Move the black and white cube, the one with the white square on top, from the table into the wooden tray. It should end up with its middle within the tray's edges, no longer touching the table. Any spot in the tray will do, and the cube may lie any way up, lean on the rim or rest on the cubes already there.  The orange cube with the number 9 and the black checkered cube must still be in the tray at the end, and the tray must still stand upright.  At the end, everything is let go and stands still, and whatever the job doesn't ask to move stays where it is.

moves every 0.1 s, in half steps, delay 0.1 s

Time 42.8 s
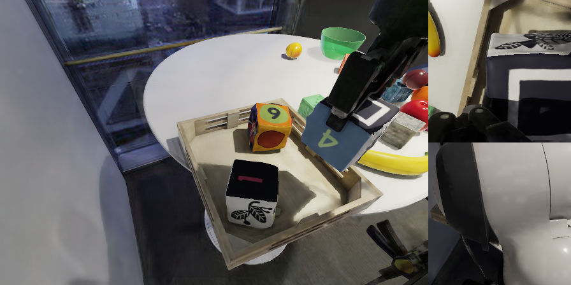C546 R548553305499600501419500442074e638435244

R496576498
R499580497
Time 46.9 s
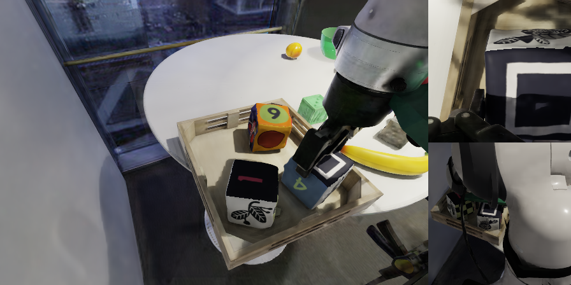C546 R547576305499600501418500443088e628438256

R507382494
R508406493
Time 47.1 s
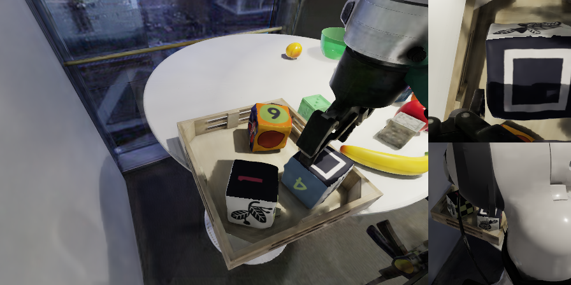C546 R547568306499600502418500443088e631437252

R509428491496496498500
R509458491495496497500
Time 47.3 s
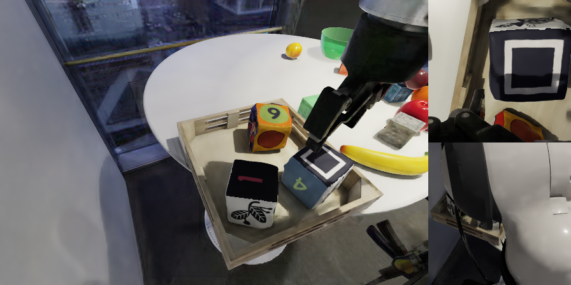C546 R547561306499600502417500444088e634436248

R507478490495496497500
R506490492494494499500
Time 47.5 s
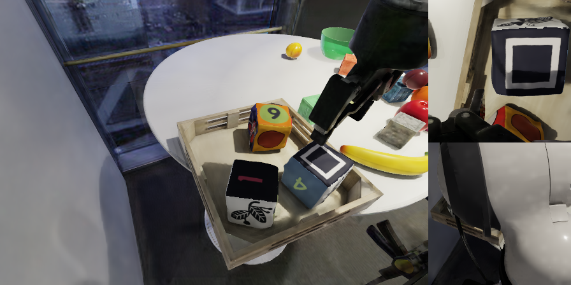C546 R547558306499600503417501444088e635435246

R503494493494494499500
R503494493494496499500
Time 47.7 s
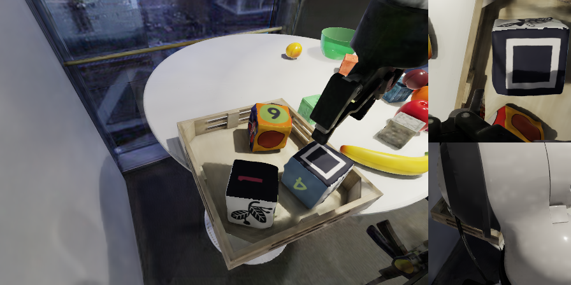C546 R547558306499600503418501443088e636435246

R503494493494496499500
R503492495496496498500
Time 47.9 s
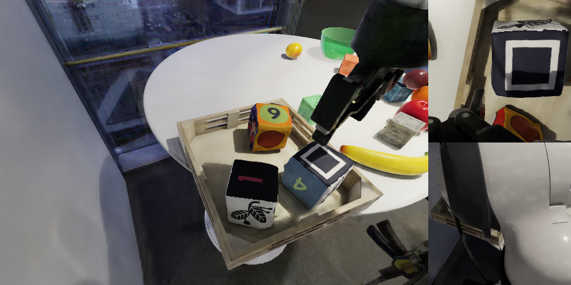C546 R548558305499600502418500443088e636435246

R503492499
R502494501
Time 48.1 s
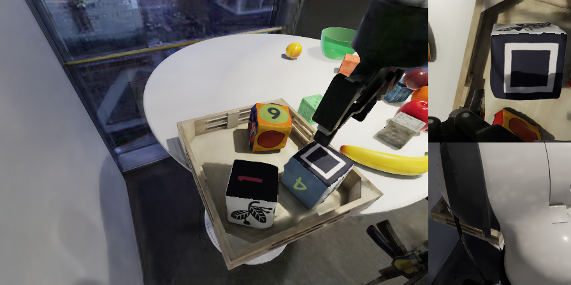C546 R548557305500600501418500442088e636435246

R502496501
hold
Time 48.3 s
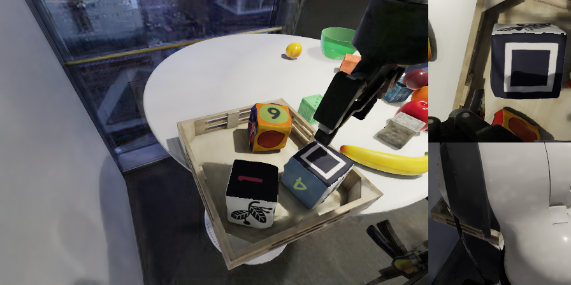C546 R548557305500600500419500442088e636435246

hold
hold
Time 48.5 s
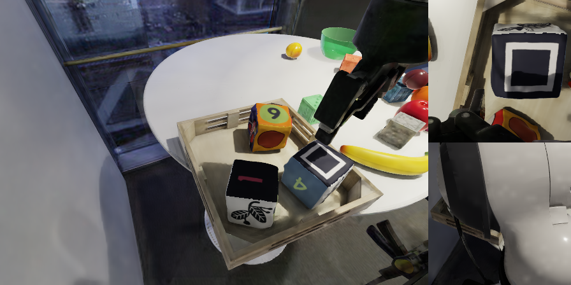C546 R548557305500600500419500442088e636435246

hold
hold
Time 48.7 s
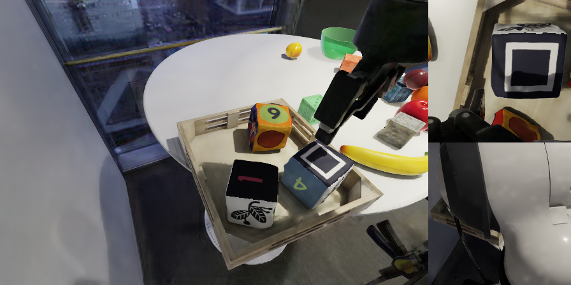C546 R548557305500600500419500442088e636435246

hold
hold
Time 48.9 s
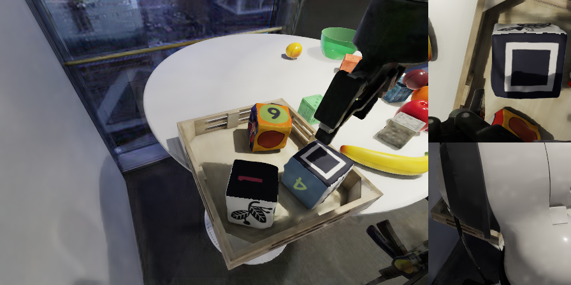C546 R548557305500600500419500442088e636435246

hold
hold
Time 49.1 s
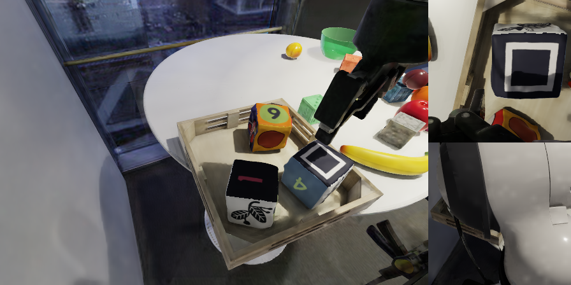C546 R548557305500600500419500442088e636435246

hold
hold
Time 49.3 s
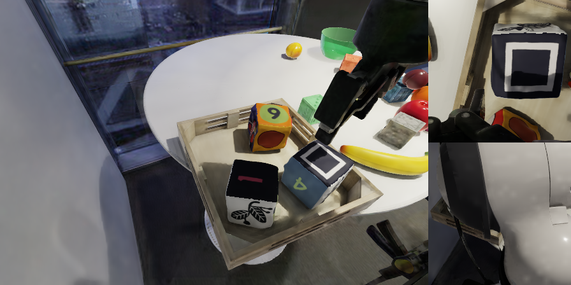C546 R548557305500600500419500442088e636435246

hold
hold
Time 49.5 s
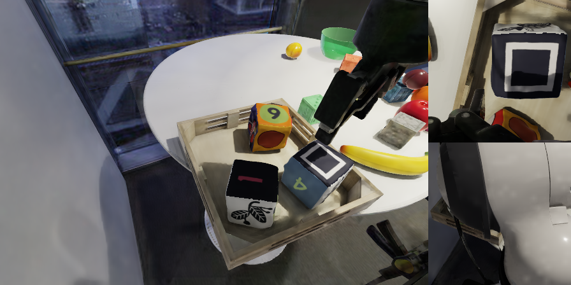C546 R548557305500600500419500442088e636435246

done
